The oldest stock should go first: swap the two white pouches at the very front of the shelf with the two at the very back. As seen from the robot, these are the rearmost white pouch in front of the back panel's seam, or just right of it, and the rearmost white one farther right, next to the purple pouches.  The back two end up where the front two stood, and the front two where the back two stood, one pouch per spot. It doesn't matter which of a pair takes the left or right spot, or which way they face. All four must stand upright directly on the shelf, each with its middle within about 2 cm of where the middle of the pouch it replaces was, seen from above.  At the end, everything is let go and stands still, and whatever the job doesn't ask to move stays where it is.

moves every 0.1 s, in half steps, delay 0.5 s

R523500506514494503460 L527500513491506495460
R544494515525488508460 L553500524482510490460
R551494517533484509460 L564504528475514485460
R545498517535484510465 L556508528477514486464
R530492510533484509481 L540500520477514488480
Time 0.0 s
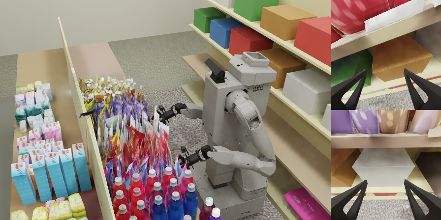C535 R483844711413537468466501594089e627868759 L520844594412536470481531593089e670865625 E500540

R523486506533482509494 L528496516477514488493
R512484502532484511500 L517494512477514486500e516472442
R508486501532484511500 L510492508477512486500e503476442
R504484499533484509500 L506488506477512488500
R504482501533482509500 L506488508477514488500
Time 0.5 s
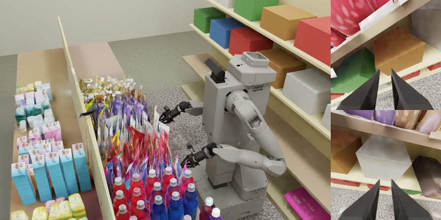C535 R494845714415541467455477587019e629861778 L532843600412538471492548588018e681857616 E500540

R502480501532482511500 L505488504475514487500
R502482501532484511500e441466567 L505486504477512488500e490476442
R503484499528486510500e451474551 L502488505480512491500e490484461
R501484498522488510500 L502486501483508494500
R498486499514492507500 L501494503489506494500
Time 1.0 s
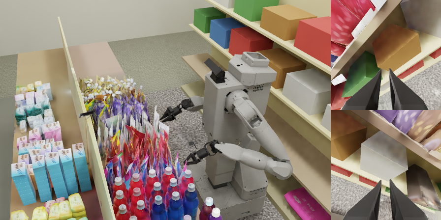C535 R497842714417544466446453570019e620854799 L535842603413543474508563577018e685850602 E500540

R498488499511494506500 L500494500491504495500e494500494
R496490501505498504500 L499496497e498510512
R496492499e499508491 L499498496
R494492498e504510489 L499498497
R494492498
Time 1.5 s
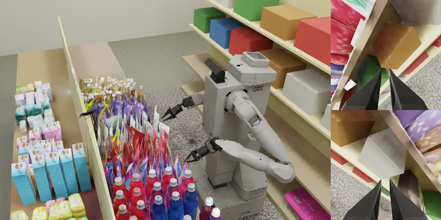C535 R499840715419547467442436551019e610847812 L536839605415546475520574565018e683845591 E500540

R494490498
R496494501
R498496499
hold
hold
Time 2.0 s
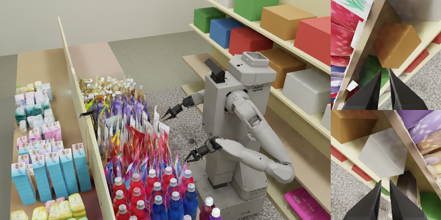C535 R499840715419548467442435549019e608846813 L536839605415546474521574563018e682845590 E500540

R498486499e500486500 L500486500e503484499
R500472500e500472500 L501472498e503470499
R500460500e500460500 L501460498e502458501
R500456500e500454500 L503456499e502454501
R500454500e500454500 L502456501e502454501
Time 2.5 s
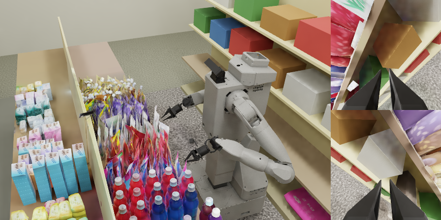C535 R499839715418547467443435549019e608846813 L536839605415546474521574563018e682844590 E500540

R500454500e500454500 L502456501e502454501
R500454500e502454501 L500454500e502454501
R500454500e502452501 L502454501e502452501
R500454500e502452501 L502454501e502452501
R500454500e502454501 L502456501e502452501
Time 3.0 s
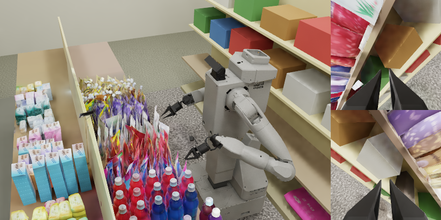C535 R499833714418547467443435549019e608840813 L536832604415546474521575563018e682839590 E500540

R500456500e502454501 L500454500e500454500
R500456500e502454501 L500456500e500454500
R500454500e502454501 L502456501e502454501
R500454500e500454500 L502456501e502454501
R499454502e502452501 L502456501e502454501
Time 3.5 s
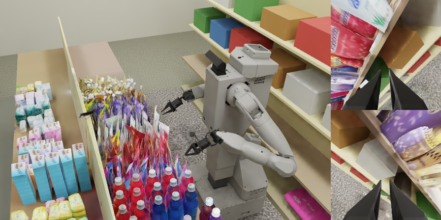C535 R499824714418547467443435549019e608831813 L536823604415546474521575563018e682830590 E500540

R500454500e502452501 L500454500e500454500
R500456500e502452501 L500454500e500454500
R500456500e502452501 L500454500e500454500
R502456501e502454501 L502456501e502454501
R502456501e502454501 L502456501e502454501
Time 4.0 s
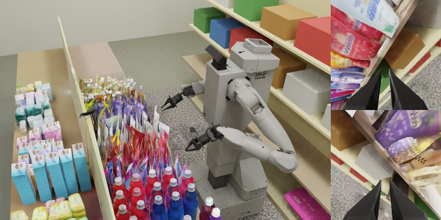C535 R499815714418547467443434549019e608823813 L536815604415546474521575563018e682821590 E500540

R500456500e502454501 L502456501e502452501
R500454500e500452500 L500454500e502452501
R500454500e502452501 L502454501e502452501
R500456500e502452501 L502456501e502454501
R500456500e502454501 L502456501e502454501
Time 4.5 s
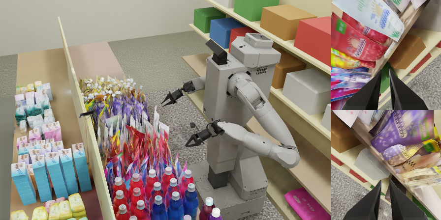C535 R499806714418547467443434549019e608814813 L536806604415546474521575563018e682812590 E500540

R502456501e502454501 L500454500e500454500
R500456500e502452501 L500454500e500454500
R500456500e502452501 L500456500e502454501
R500456500e502454501 L502456501e502452501
R502456501e502454501 L501454503e502454501
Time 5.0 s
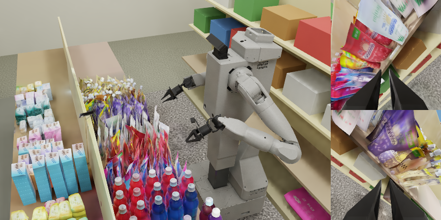C535 R499798714418547467443434549019e608805813 L536797604415546474521575563018e682804590 E500540

R502456501e502454501 L501456503e502454501
R500456500e502454501 L502456501e502454501
R500454500e500454500 L502456501e502452501
R499454502e502452501 L502456501e502452501
R500456500e502452501 L500454500e500452500
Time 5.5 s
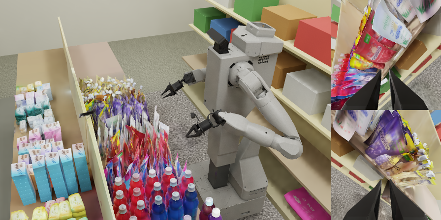C535 R499789714418547467443434549019e608796813 L536788604415546474521575563018e682795590 E500540

R500456500e502452501 L500454500e500454500
R500456500e500454500 L500454500e500454500
R502456501e502454501 L502456501e502454501
R502456501e502454501 L502456501e502454501
R500456500e502452501 L502456501e502452501
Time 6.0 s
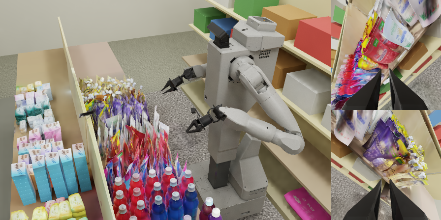C535 R499780714418547467443434549019e608788813 L536780604415546474521575563018e682786590 E500540

R500454500e500454500 L502456501e502452501
R500454500e500452500 L502456501e502452501
R500456500e502454501 L500454500e500454500
R500456500e502452501 L500454500e500454500
R500456500e502452501 L502454501e502454501
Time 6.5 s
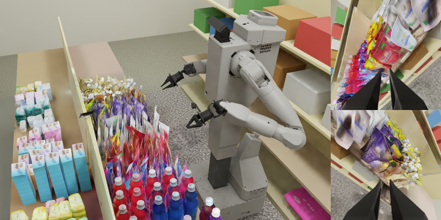C535 R499771714418547467443434549019e608779813 L536771604415546474521575563018e682778590 E500540

R502456501e502454501 L502456501e502452501
R502456501e502454501 L502456501e502454501
R500456500e502454501 L500456500e500454500
R500456500e500454500 L502454501e502454501
R500454500e502452501 L502456501e502452501
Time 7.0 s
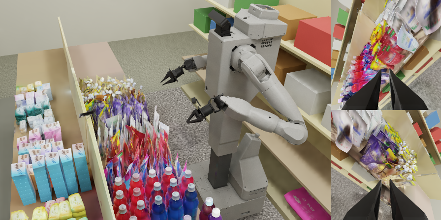C535 R499763714418547467443434549019e608770813 L536762604415546474521575563018e682769590 E500540

R500456500e502452501 L502456501e502452501
R500456500e502452501 L499454502e500452500
R502456501e502454501 L499454502e500454500
R502456501e502454501 L502454501e502454501
R500456500e500454500 L501456503e502454501
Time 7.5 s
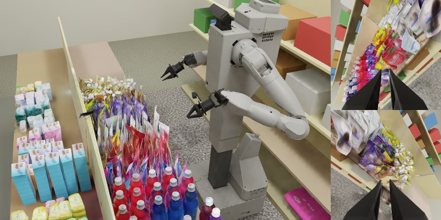C535 R499754714418547467443434549019e608762813 L536753604415546474521575563018e682760590 E500540

R500456500e500454500 L502456501e502454501
R500454500e502454501 L502456501e502452501
R502468501e502464501 L501468503e502464501
R500482500e502478501 L501482503e502480501
R500494500e502490501 L500492500e502490501
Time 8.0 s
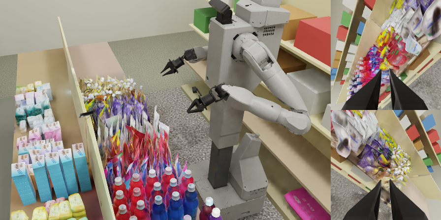C535 R499745714418547467443434549019e608753813 L536744604415546474521575563018e682752590 E500540

Re502494501 Le502494501
Re502494501 Le504494501
Re502494501 Le504494501
hold
hold
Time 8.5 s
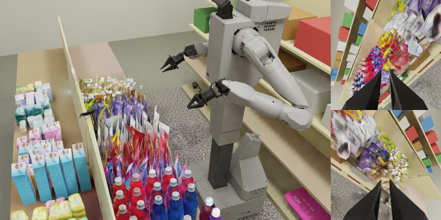C535 R499739714418547467443434549019e607747813 L536739604415546474521575563018e682746590 E500540

hold
hold
hold
hold
R500496500
R500496500
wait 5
B504503504
B508505509
B511508512
B514510514
B515511515
B516511515
R500496500 B516511515
B516511515
B516511515
B516511515
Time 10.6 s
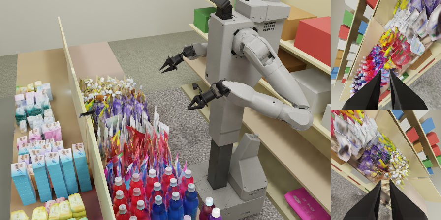C535 R496739709419547465441434548019e603747810 L536739600416546472519575564018e683746589 E500540

B517511515
B517511515
B517511515
B513508511
B508506506
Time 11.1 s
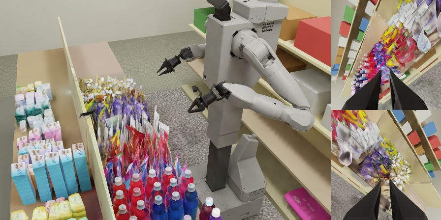C535 R492739700420547461440434545019e594747805 L536739592417546469517575564018e683746587 E500540

B504504503
hold
hold
hold
hold
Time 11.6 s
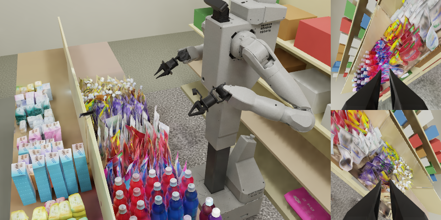C535 R488739691422547459438434543019e587748801 L536739585418546466514575565018e683746585 E500540

R470506469503494493500 L489508510502508490500
R441516438507488485500 L477518520505516480500
R412518413507486481500e408612341 L468514521504520478500
R396518400506484477500e380604326 L466506513502516481500
R388522385508480473500e350588323 L467514520507518481500
R376524373512478470500e325572321 L465514519507518481500
R366524359513476466500e303552319 L467514515505518480500e428512465
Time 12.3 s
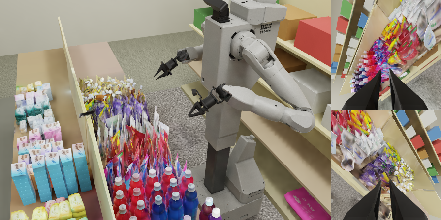C535 R487741688425550457434436539019e584751795 L536743589420554473526571566018e680747582 E500540

R357526346514474465500e288536315 L465510515503518479500e424512469
R349526336516470461500e278518308 L464510516505518480500
R338526326517468459500e273504299 L463512523507520481500
R331526317517466457500e270488287 L462512516505520480500e421510479
R326526308518464456500e271474276 L465512515503518479500e419516494
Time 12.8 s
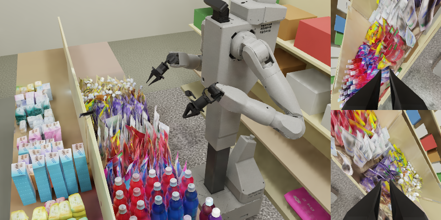C535 R475746676434559454425441531019e570763777 L529749594430570489550560563018e665750574 E500540

R321526301519462454500e271458265 L460512519505516480500
R317526295520462452500e272440259 L463512527507520479500
R313524289521460450500e273420252 L462510516505520480500e420500487
R313524284522458448500e274398249 L462510511505518480500e421500490
R312522282522458448500e276378245 L462512520507518481500
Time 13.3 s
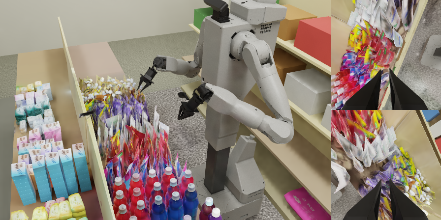C535 R460753662447570452416451522019e552767760 L523755599445583502570545556018e648752567 E500540

R311522279522456446500e279354242 L465514528507520479500
R321518286523458449500e290340252 L467508515506516483500
R330514294523458451500e302328260 L471504511504512486500e443472471
R351506313520462456500e323330282 L480502511502508490500e460468466
R370500332518466460500e343336305 L486498502501506494500
